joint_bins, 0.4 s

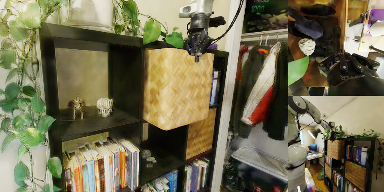R joints 4 -14 7 -113 2 100 -79, 476 102 292, 0 0 -100, -100 1 0, 6. Camera 75 690 257, 77 -60 -19, -61 -79 3

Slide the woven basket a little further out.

128 127 128 126 128 128 128 116
